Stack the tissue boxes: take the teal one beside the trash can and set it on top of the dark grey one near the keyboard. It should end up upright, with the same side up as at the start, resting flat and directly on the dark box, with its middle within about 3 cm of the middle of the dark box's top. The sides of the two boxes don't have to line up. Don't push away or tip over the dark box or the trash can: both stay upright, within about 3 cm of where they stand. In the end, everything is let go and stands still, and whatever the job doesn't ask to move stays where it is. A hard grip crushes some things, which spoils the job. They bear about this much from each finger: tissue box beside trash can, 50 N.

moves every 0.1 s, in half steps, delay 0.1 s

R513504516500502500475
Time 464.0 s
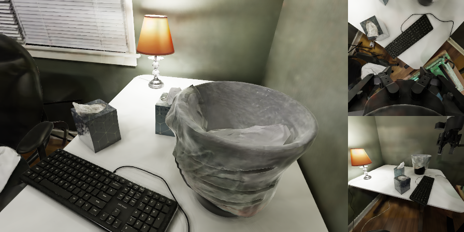C532 R418537328499600501543501410085

R525508531500504500475
R551516561500508500478
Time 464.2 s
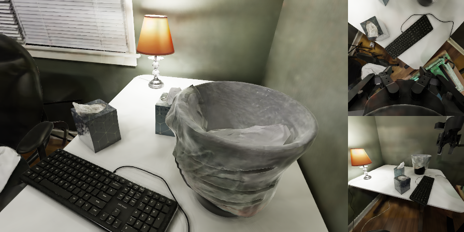C532 R419538329499600501543501409075

R566520581500510500493
R587528604500516500500
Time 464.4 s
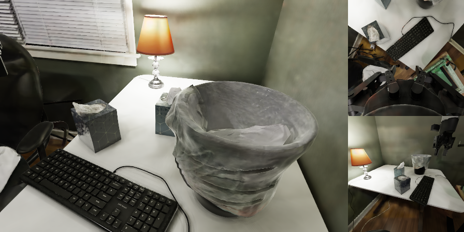C532 R424539335499600501540501408060

R591532612500518500500
R595538617497522501500
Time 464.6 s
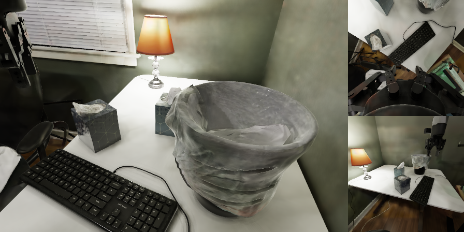C532 R432541344499600501536502407060

R595538617497524501500
R595540617497526501500
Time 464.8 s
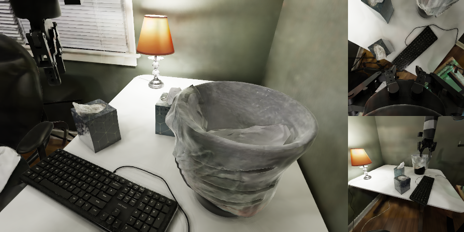C532 R440544355499600501529501404060

R595542614500528500500
R595546614500528500500
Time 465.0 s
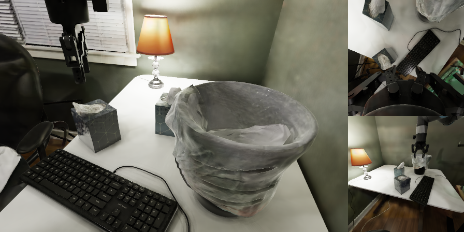C532 R449548366499600501521501402060

R595546614500528500500
R593548616498528499500
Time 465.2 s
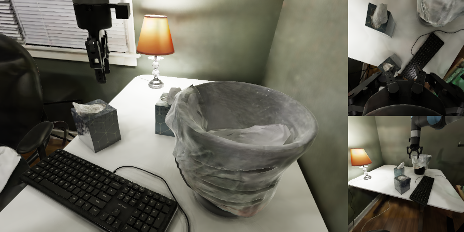C532 R458551376500600501512501401060

R593552613498526499500
R591556612497526501500
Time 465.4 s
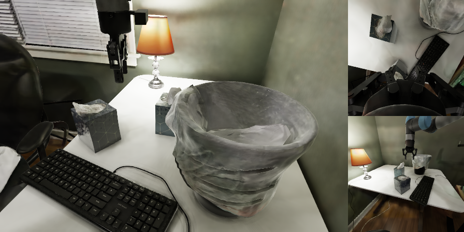C532 R467555386500600501503501400060

R591558612499524502500
R590562611499524502500
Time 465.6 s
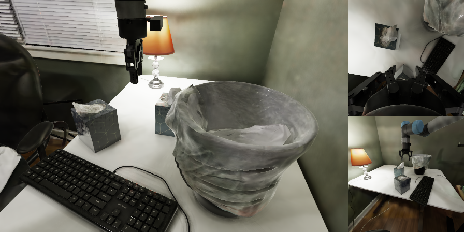C532 R475560396500600500495500400060

R590566611500522500500
R586568606497518501500
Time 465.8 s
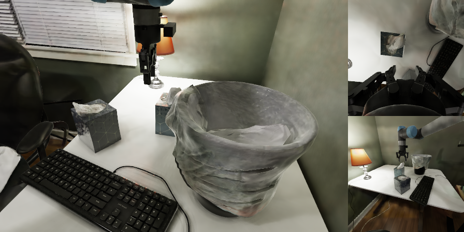C532 R484565406500600500488500401060

R582572603497516501500
R569566587497510501500
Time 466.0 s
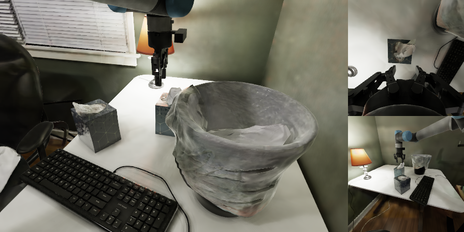C532 R492571416500600500482500402060

R558564572
R538550547
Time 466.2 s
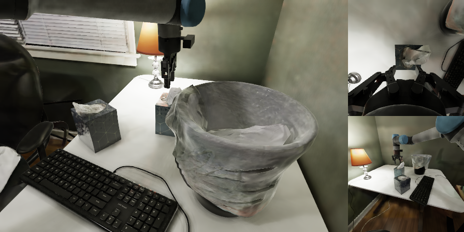C532 R498576424501600500479500402060

R527540535
R511524517
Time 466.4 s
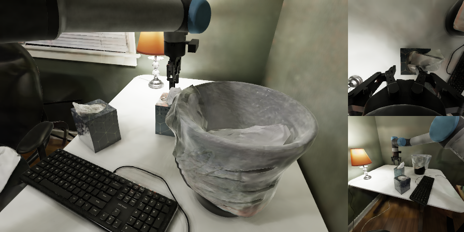C532 R502580428501600500479500402060

R503516507
R497508498
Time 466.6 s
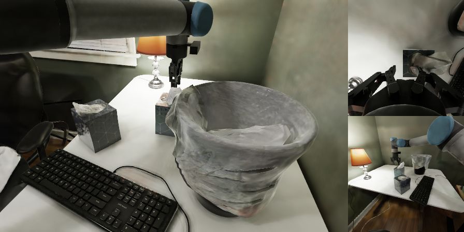C532 R503581430501600500479500402060

R497508498
R497506498
R497506498
R497506498
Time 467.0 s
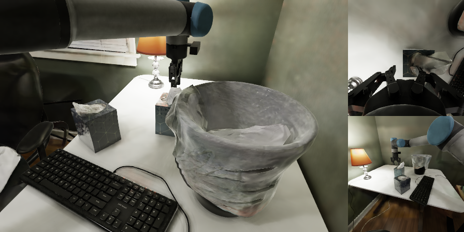C532 R503582430500600500479500402060

R498504499
hold
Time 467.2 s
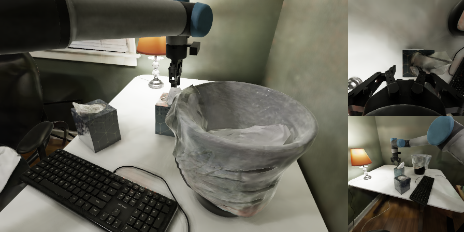C532 R503582430500600499479499402060

hold
hold
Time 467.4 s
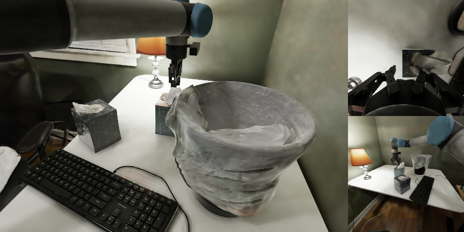C532 R503582430500600499479499402060

hold
R498508503
R498514506
R498522506
R501522503502502501500
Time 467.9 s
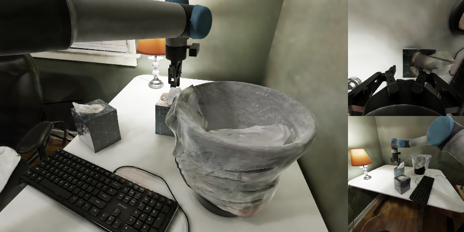C532 R503584430500600499479499402060

R502516501
R500516500
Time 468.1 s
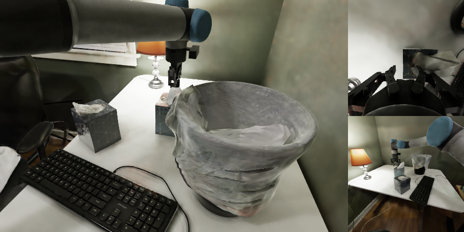C532 R503586431500600500479499402060

R502516501
R502514501
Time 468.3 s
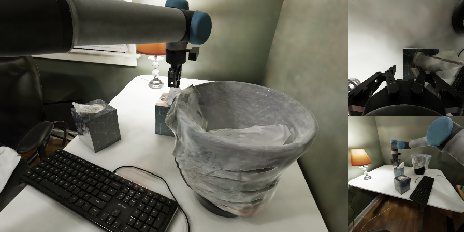C532 R502587431500600500478500402060

R502512501
R500516500
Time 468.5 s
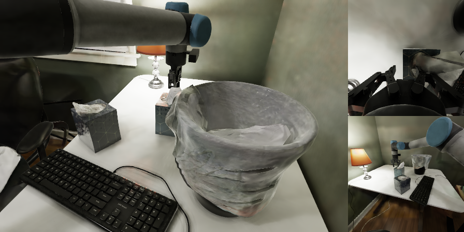C532 R503588431500600500478500402060

R500514500
R502516501
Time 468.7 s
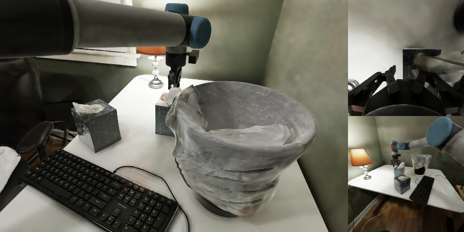C532 R503589431500600500478500402060

R502518501
R502516501
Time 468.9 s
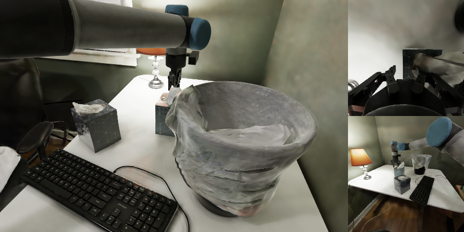C532 R503590431500600500478500402060

R500516500
R500518500
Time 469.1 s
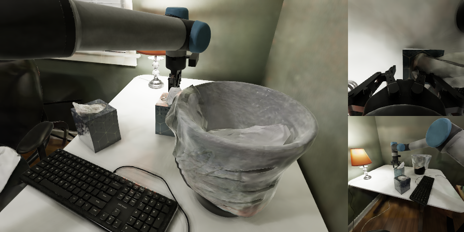C532 R503592431500600500478500402060

R501516498
R500508500
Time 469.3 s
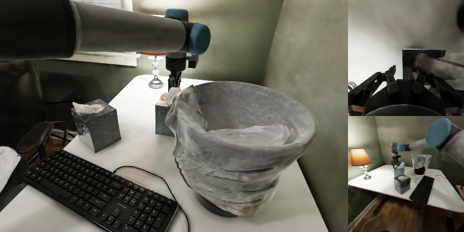C532 R503593431500600500478500402060

hold
hold
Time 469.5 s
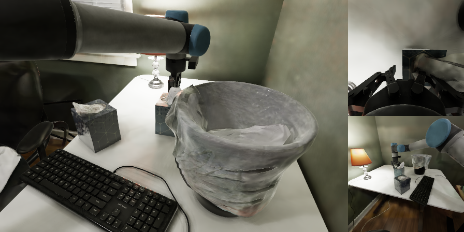C532 R503594431500600500478500402060

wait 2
R501500498500500500460
R501500498500500500460
